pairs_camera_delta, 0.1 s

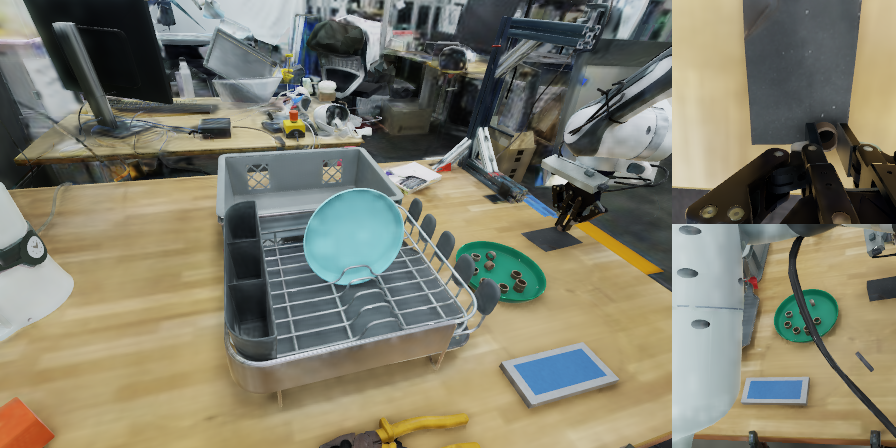R 587 0 838, -4 81 58, -33 -56 76, 19. Camera 480, 5 -81 -58

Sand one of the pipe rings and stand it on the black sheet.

position x=+0 y=+0 z=+0 rotation rx=+0.0 ry=+0.1 rz=+0.1 grip=+14
